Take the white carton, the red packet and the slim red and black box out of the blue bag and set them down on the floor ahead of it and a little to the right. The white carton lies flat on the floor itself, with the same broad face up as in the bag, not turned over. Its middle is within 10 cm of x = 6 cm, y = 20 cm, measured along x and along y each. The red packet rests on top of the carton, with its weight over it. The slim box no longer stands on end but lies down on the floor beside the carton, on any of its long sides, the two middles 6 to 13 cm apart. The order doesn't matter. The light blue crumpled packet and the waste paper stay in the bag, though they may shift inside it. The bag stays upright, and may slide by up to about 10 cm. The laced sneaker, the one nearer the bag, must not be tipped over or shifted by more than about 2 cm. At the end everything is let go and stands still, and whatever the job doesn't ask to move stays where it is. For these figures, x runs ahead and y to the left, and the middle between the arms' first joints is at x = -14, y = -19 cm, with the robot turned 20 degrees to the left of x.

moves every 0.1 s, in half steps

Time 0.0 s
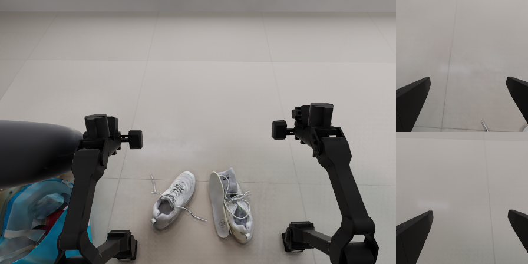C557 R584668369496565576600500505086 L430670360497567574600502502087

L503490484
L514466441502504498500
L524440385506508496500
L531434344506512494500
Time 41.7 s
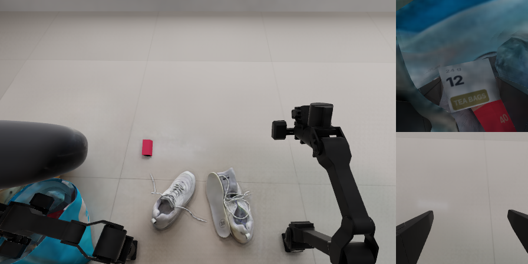C557 R584668369496565576600500505086 L356701285453588510525503597056

L500482500496528496500
L500490500498516498500
L498496502498506500500
hold
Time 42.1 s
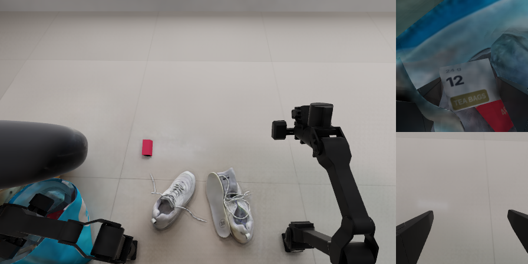C557 R584668369496565576600500505086 L356699286456589513535504593056

hold
hold
hold
L504486496500500502500
L520454493501500508500
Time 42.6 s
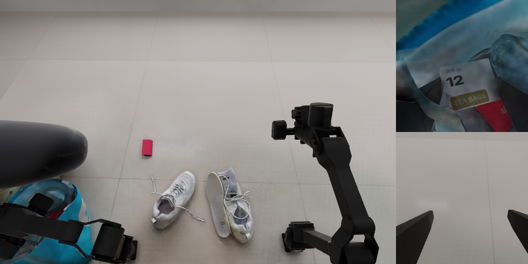C557 R584668369496565576600500505086 L356699286456589513535504593056

L545416485501500516500
L572388479501498522500
L594380474500498526500
L610390473500498526500
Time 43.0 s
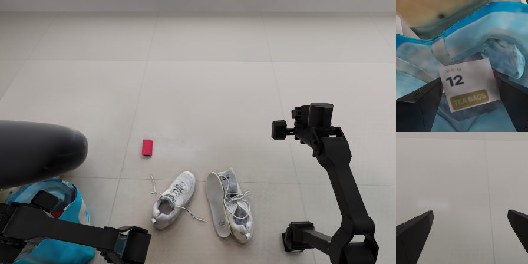C557 R584668369496565576600500505086 L372676281441580513533509594056

L614410474498498524500
L600438477499498518500
L565464484499500512500
L528486494
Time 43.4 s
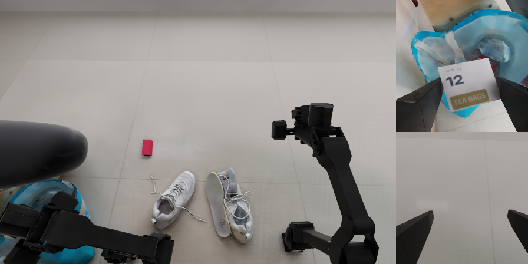C557 R584668369496565576600500505086 L389664277431572512531513594056

L506498498
hold
hold
hold
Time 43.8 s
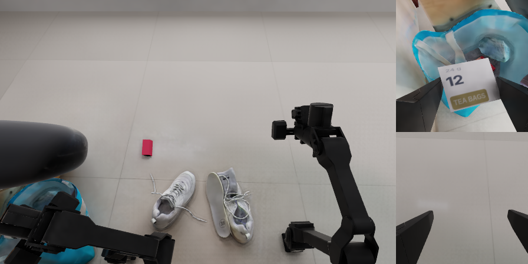C557 R584668369496565576600500505086 L390664277431572512531514594056

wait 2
L500500506502502500500
L503498516502508500500
L504498530504516500500
L507496543506524502500
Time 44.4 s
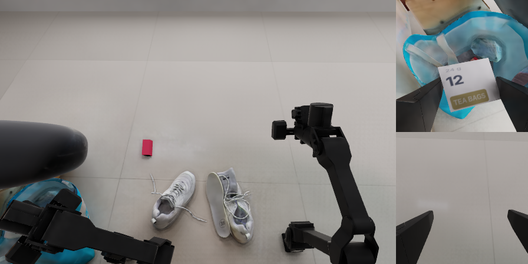C557 R584668369496565576600500505086 L390663281432571519539512591056

L514496557508532503500
L521494568508538501500
L531494574510542501500
L541494577510546501500
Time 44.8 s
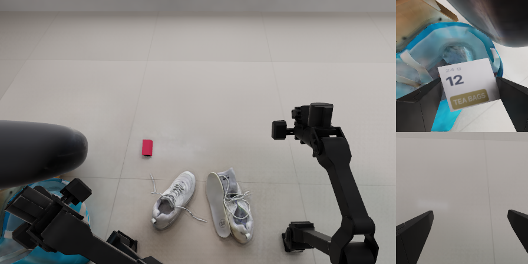C557 R584668369496565576600500505086 L395663295441569541562507578056

L553494578512550499500
L563494574512550497500
L569494569510552495500
L576494559510550495500
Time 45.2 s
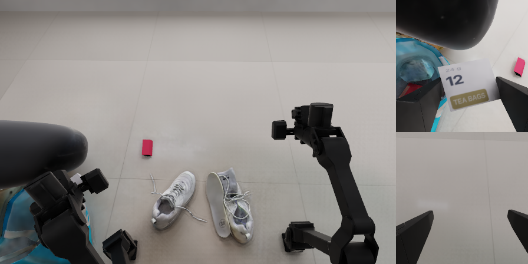C557 R584668369496565576600500505086 L405662309459567561583500556056

L579494549510548495500
L579496541508546495500
L572496529506542494500
L569496521504536494500
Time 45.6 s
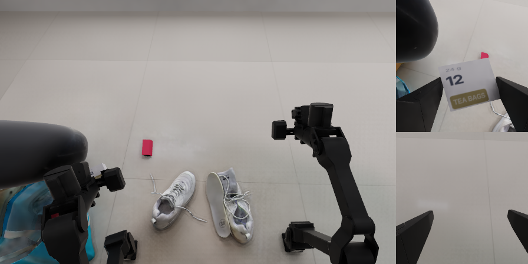C557 R584668369496565576600500505086 L423661318487564576597494522056

L557496512504528494500
L542496507502520496500
L522498503502512498500
L510498501502506500500
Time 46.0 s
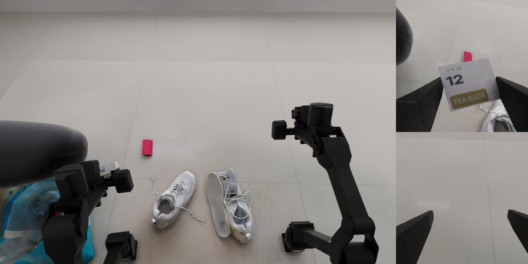C557 R584668369496565576600500505086 L430660319498563578599491510056

hold
hold
hold
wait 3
L499504508
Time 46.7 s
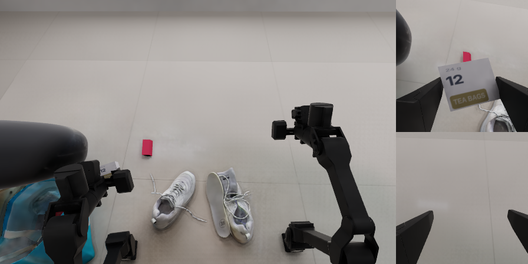C557 R584668369496565576600500505086 L430661320498563578599491509056

L498512528496500500500
L496528556492504499500
L497544580490506501500
L499566598488506503500
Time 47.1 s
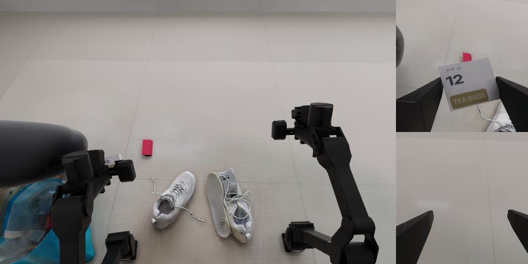C557 R584668369496565576600500505086 L430667331500566575599492507056

L505586607488508503500
L509606607486508503500
L513622597484508503500
L516634583484508505500
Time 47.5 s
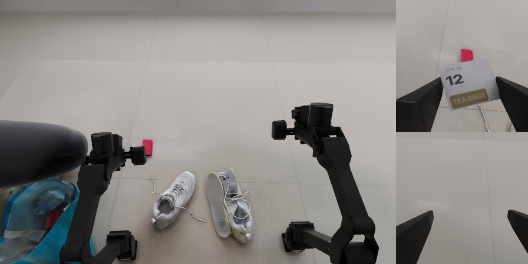C557 R584668369496565576600500505086 L432690352502575567600495503056

L519642567484510505500
L521640550484510505500
L522632532486510505500
L519618515488508505500
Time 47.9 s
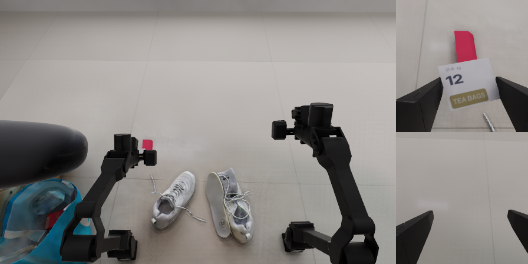C557 R584668369496565576600500505086 L436717361504582558600498497056

L516600505490506503500
L514574499492504501500
L508542499
L504518500
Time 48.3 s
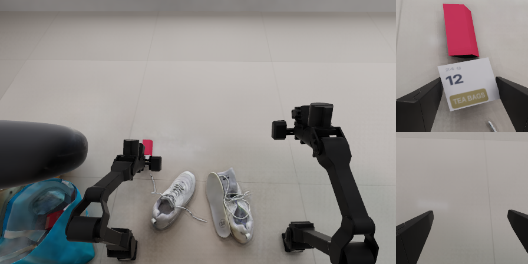C557 R584668369496565576600500505086 L438730361504584554600499494056

L500506500
hold
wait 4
L500504500
L502508500
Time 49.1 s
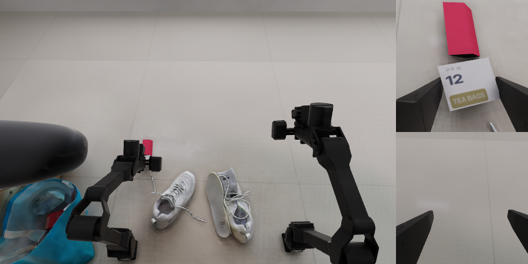C557 R584668369496565576600500505086 L438731361504584554600499494056

L500508500
L500508500
L500510500
L500510500
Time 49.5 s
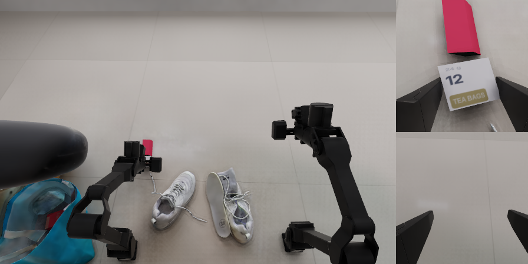C557 R584668369496565576600500505086 L438732361504584554600499494056

L500508502
L500506500
hold
hold
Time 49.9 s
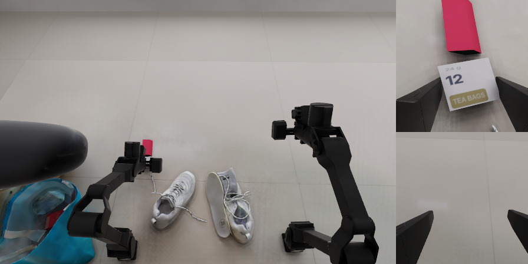C557 R584668369496565576600500505086 L438733361504584554600499494056

hold
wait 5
L500500500498500502521
L500498502500500500521
L500500502500502500513
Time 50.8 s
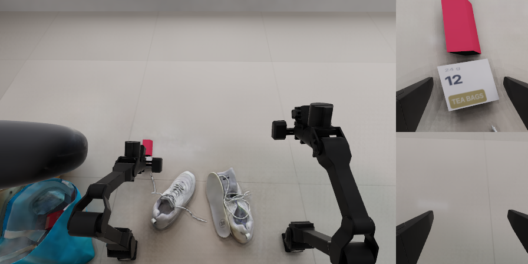C557 R584668369496565576600500505086 L438733361504584554600499494078

L500500500
hold
hold
hold
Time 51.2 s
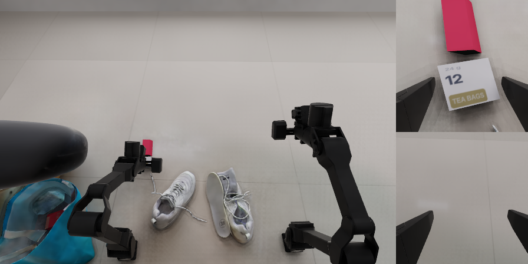C557 R584668369496565576600500505086 L438733361504584553600500494076

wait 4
L498494500
L496480502502498500500
L494456504504496498500
L490432499504496498500
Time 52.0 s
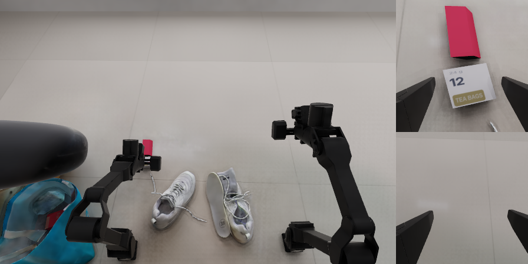C557 R584668369496565576600500505086 L437727361503584555600499495076

L486412495506496498500
L483396485508494499500
L482384473508494497500
L481376459510494497500
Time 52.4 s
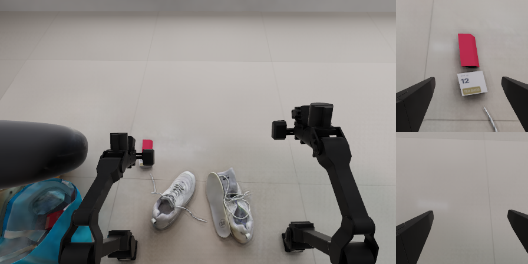C557 R584668369496565576600500505086 L433706357502580560600498499076

L484374441510494497500
L485376425510492497500
L488386411510492497500
L491396401510494499500
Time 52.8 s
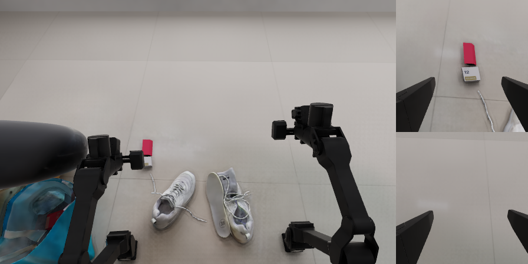C557 R584668369496565576600500505086 L430681342500575566600496504076

L495412395508494499500
L499428396508494499500
L501446404508496499500
L502460418506496498500
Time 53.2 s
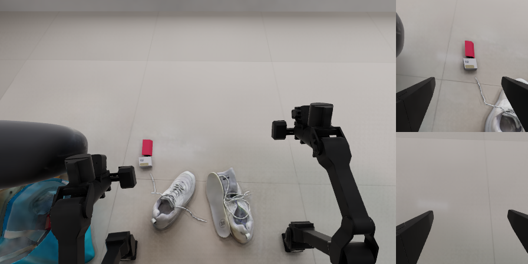C557 R584668369496565576600500505086 L430667322499571570600495507076

L502474438
L502486464
L501496486
hold
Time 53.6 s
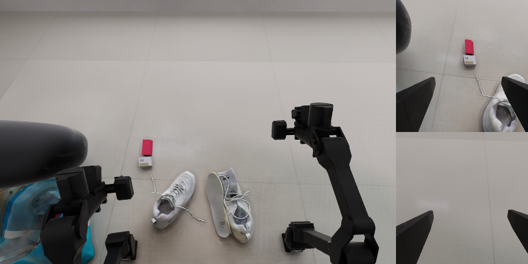C557 R584668369496565576600500505086 L430664314498570572600494508076

hold
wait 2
L496498500502498500500
L486498499502492500500
L472498496500484502500
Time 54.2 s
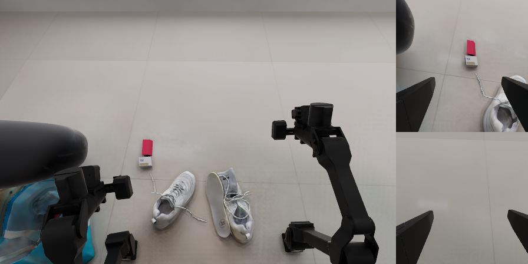C557 R584668369496565576600500505086 L429664314495569572599495512076

L458496493498476504500
L445494488498468506500
L435494482498462506500
L430494475498458506500
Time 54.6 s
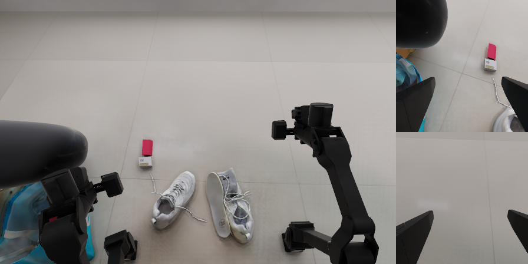C557 R584668369496565576600500505086 L417663311476570568594498534076

L426492467496456506500
L427492457494454506500
L429492449494452506500
L434492443494452506500
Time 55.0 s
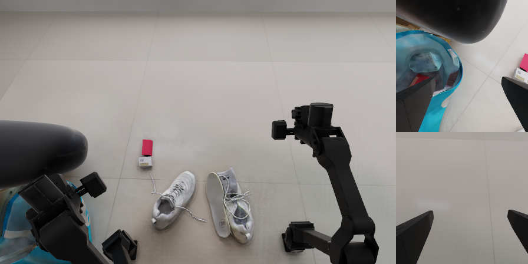C557 R584668369496565576600500505086 L403661302454570554578503563076

L440492438494452504500
L450492432494454504500
L458494433494456502500
L468494438494460502500
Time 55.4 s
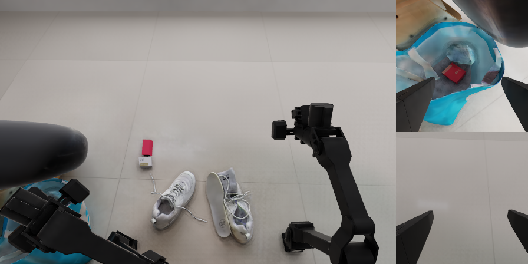C557 R584668369496565576600500505086 L394660289438571533554508584076

L476494446496466502500
L483494455496474502500
L488498463496480500500
L493498480498488500500
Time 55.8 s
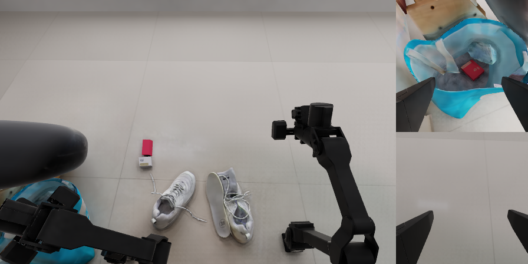C557 R584668369496565576600500505086 L391659281433571520538511592076

L497500492
hold
hold
hold
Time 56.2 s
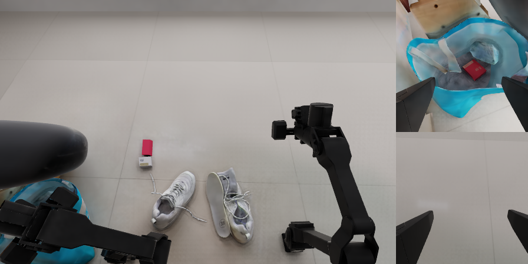C557 R584668369496565576600500505086 L391659280433572519537510592076

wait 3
L490508505498502496500
L463534520499510486500
L434572534500518472500
L415610542501522460500
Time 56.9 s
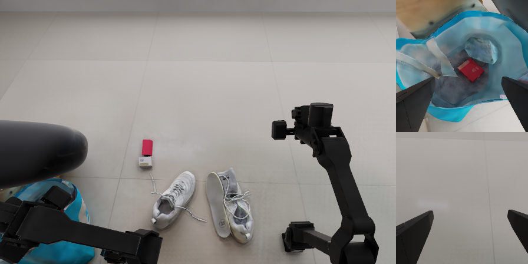C557 R584668369496565576600500505086 L381668285445580523546505589076

L419636547503526456500
L435646542507526454500
L458640533509524459500
L476616526510518467500
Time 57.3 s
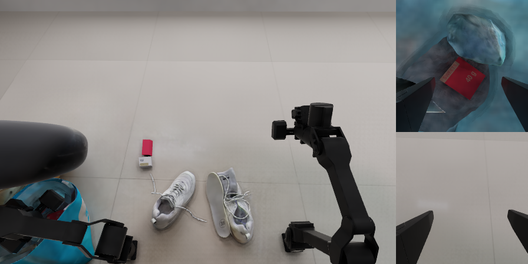C557 R584668369496565576600500505086 L369697293477591534559485580076

L489574515507510480500
L498530506503504492500
L500506500
hold
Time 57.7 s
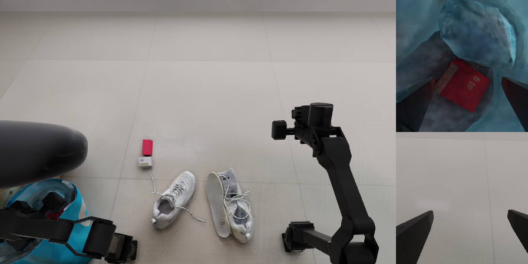C557 R584668369496565576600500505086 L368704294484592537560480577076

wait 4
L502506498494508500510
L504512498488516501510
L504514498486518501500
L502512498488514501500
